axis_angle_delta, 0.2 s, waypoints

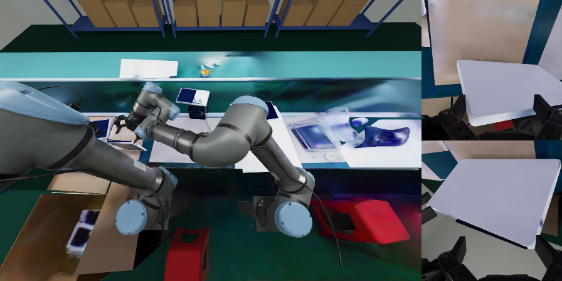R 350 457 183, -59 59 -54, -36 -80 -48, 88. L 364 631 165, -20 -40 -89, 18 -91 37, 88. Camera 67 0 771, 42 1 -91, 1 -100 -1

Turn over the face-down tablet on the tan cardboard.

right position: 1.1 0.0 -0.8; rotation: 0.05 1.00 0.00 10.5
left position: 0.8 -0.3 -1.2; rotation: -0.01 1.00 0.00 10.4
